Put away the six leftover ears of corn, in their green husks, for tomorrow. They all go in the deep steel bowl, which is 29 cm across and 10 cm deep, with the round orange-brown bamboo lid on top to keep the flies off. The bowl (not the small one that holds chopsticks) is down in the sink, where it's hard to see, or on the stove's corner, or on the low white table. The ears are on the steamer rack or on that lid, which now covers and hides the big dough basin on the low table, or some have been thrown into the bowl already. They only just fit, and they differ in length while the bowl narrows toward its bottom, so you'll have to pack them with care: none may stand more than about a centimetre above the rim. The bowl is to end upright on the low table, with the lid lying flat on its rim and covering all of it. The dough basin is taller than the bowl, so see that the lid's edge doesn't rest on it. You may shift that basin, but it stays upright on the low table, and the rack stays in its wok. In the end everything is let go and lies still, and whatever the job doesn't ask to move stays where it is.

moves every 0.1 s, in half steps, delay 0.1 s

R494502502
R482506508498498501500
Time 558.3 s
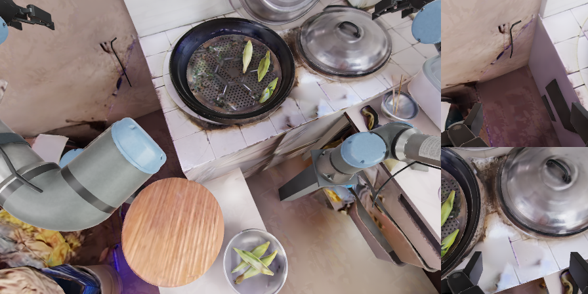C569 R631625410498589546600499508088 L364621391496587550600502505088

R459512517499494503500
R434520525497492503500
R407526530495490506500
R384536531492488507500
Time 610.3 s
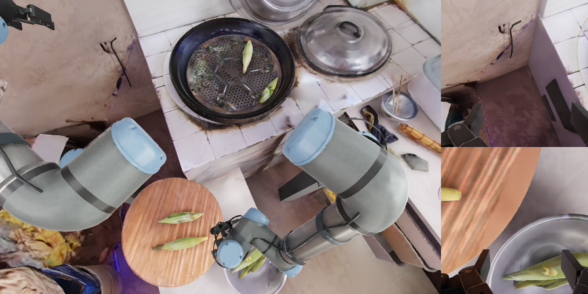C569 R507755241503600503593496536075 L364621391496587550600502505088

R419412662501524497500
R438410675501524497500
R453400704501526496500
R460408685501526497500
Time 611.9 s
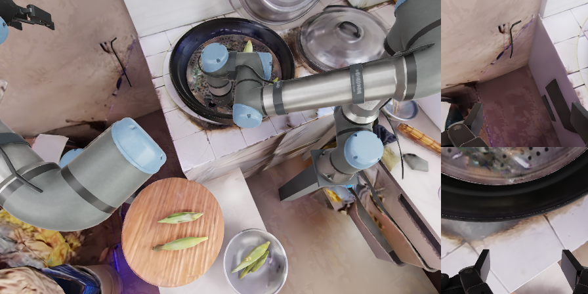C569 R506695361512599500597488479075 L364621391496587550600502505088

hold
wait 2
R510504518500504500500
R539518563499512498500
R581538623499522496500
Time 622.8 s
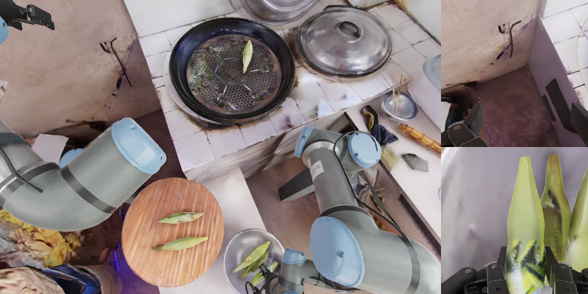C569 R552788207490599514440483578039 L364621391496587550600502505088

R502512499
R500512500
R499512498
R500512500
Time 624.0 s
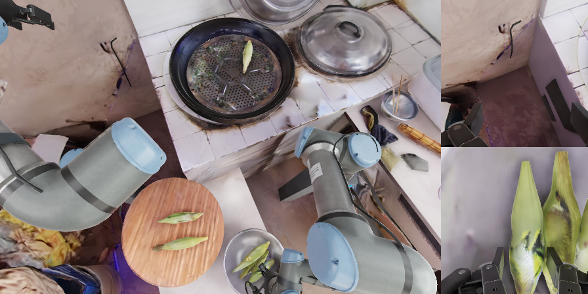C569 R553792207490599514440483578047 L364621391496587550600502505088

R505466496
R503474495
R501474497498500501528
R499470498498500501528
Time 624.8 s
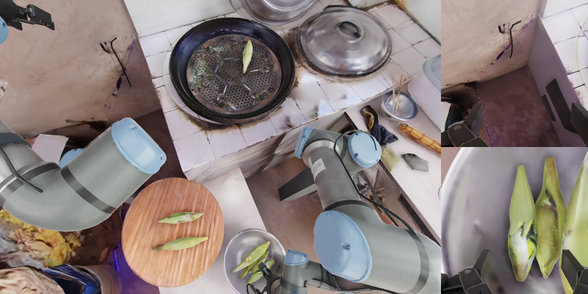C569 R553782206490599514440483578075 L364621391496587550600502505088

R500488500
R500498500
hold
R488496495500502500500
R451488490497508499500
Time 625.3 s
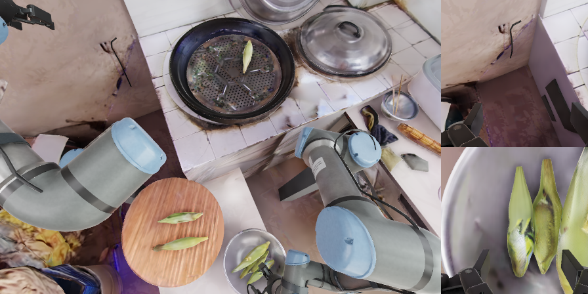C569 R553780206490599514440483579075 L364621391496587550600502505088

R393474486497518497500
R334456492494526494500
R286438507491532492500
R251422535487534493500
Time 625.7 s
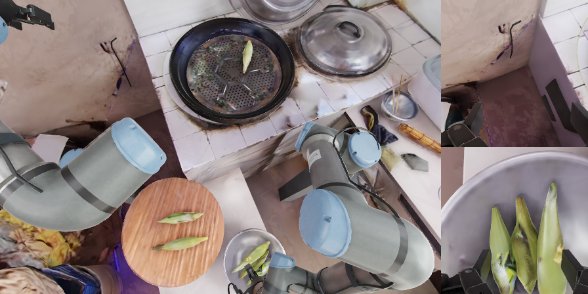C569 R532775205494599512450486585075 L364621391496587550600502505088

R231408566486538494500
R234398599486538496500
R253396622487536498500
R290402632489530499500
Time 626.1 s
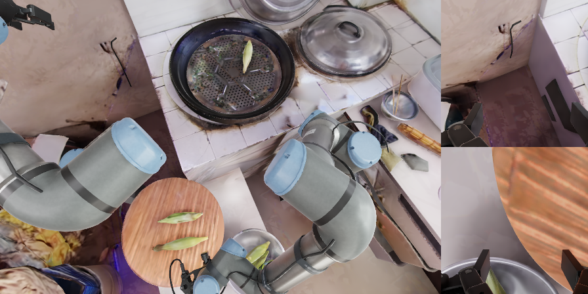C569 R486759218500600505470495595075 L364621391496587550600502505088

R338418618492522501500
R400444582496514499500
R455474537498506501500
R488492508
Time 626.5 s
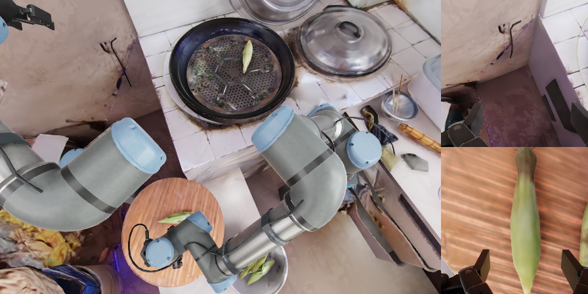C569 R459746237500600500483500599075 L364621391496587550600502505088

hold
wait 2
R497526499500498500500
R495572497500492500500
R497596497500490500500
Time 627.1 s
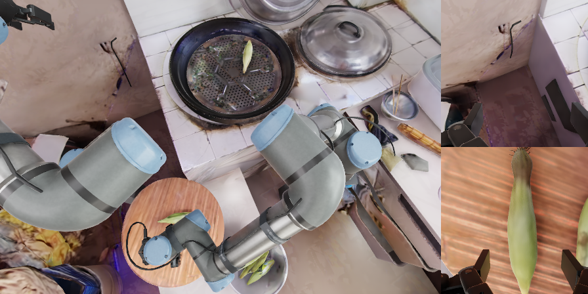C569 R458747237500600500483500598075 L364621391496587550600502505088

R500568500500494500500
R500524500
R501504502
R501504502
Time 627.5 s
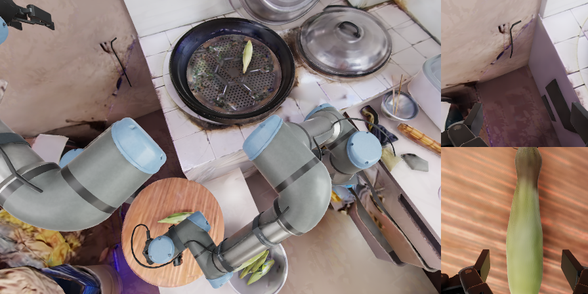C569 R458757237500600500479500598075 L364621391496587550600502505088

R503504501
R503504501
R501504502
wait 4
R500508500500504500500
R500516500500510500500
R500518500500510500500
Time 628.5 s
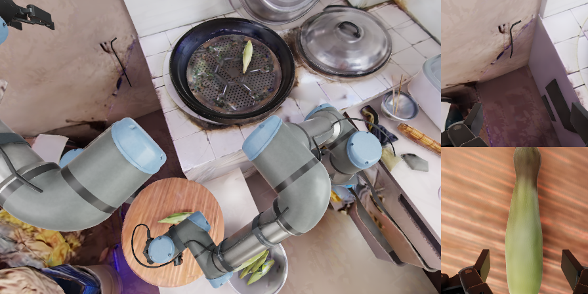C569 R458758237500600500481500598075 L364621391496587550600502505088

R499514498500506500500
R499512498
R499512498
R500512500
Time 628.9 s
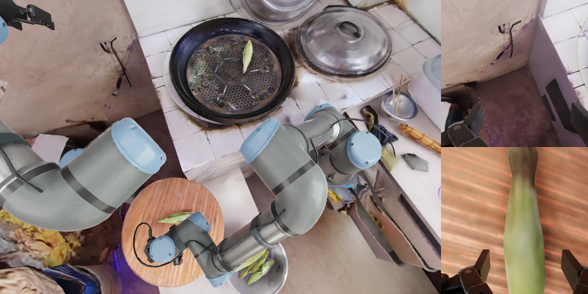C569 R458761237500600500484500599075 L364621391496587550600502505088

R500510500
R499510498
R499510498
R499512498
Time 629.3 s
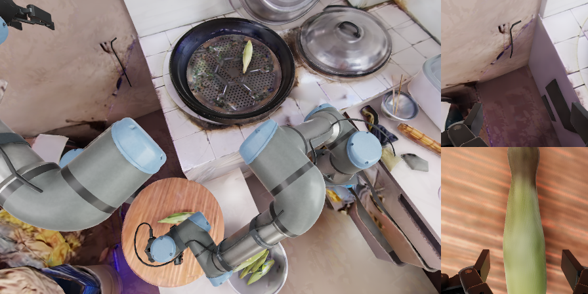C569 R458763237500600500484500599075 L364621391496587550600502505088

R499512498
R500512500
R499510498
R499506498
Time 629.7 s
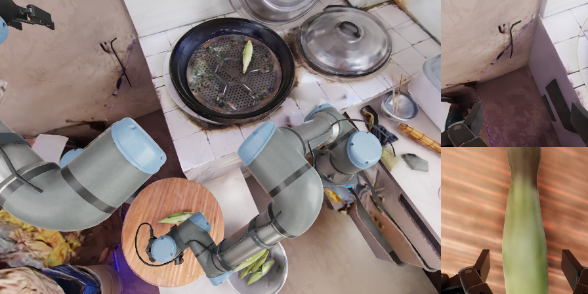C569 R458765237500600500484500599075 L364621391496587550600502505088

R499502498500500500460
R499498498500500500460
R499498498500500500460
R500500500500500500460
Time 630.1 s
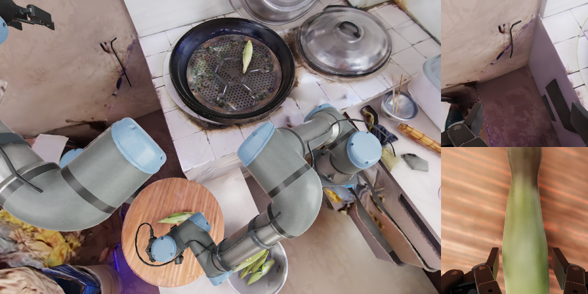C569 R458765237500600500484500599050 L364621391496587550600502505088

R500498500500500500460
R500498500500500500460
R500486500500500500460
R500474500
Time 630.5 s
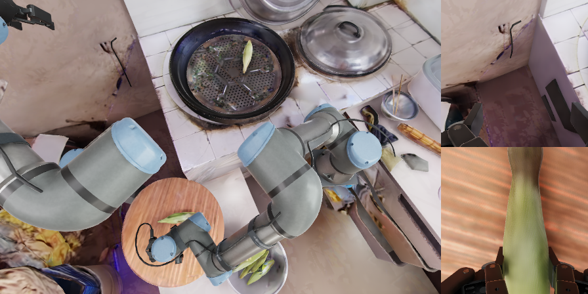C569 R458765237500600500484500599042 L364621391496587550600502505088

R500468500
R500480500
R500490500
hold
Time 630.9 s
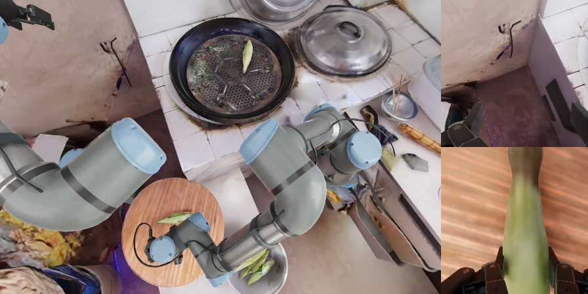C569 R458762237500600500484500599042 L364621391496587550600502505088

hold
hold
hold
hold
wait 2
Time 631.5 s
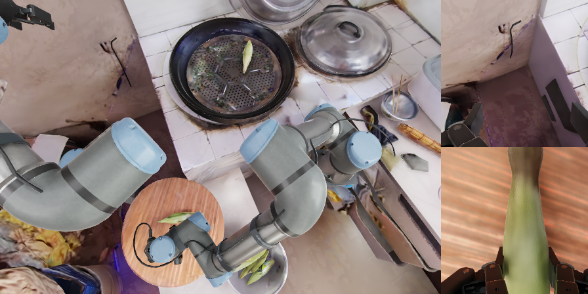C569 R458761237500600500484500599042 L364621391496587550600502505088

hold
R519498486500498500490
R572490448504490501490
R647478401511478501490
R718466374518468503490
R764460380521460506490
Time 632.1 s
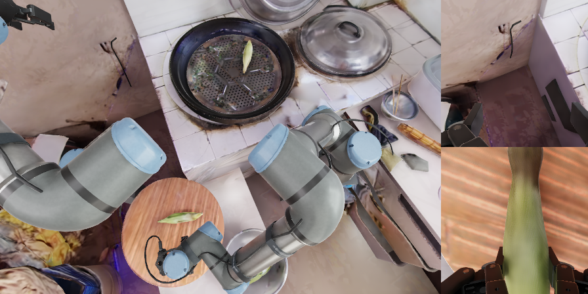C569 R475759226500600505476496597042 L364621391496587550600502505088

R783460408521458508490
R776462444520456510490
R741466478516460512490
R687472501512468511490
